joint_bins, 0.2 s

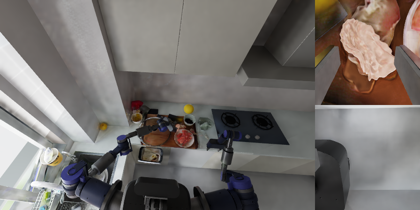R joints 119 -68 -67 -105 14 140 -4, 416 -480 126, 0 0 -100, 0 -100 0, 90. L joints 22 100 -19 -37 -58 45 0, 655 -150 93, 34 -54 -77, -87 -49 -4, 48. Camera -87 -4 1311, 64 4 -77, 7 -100 1

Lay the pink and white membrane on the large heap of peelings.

128 128 128 128 128 128 128 254 127 124 127 119 129 132 125 203
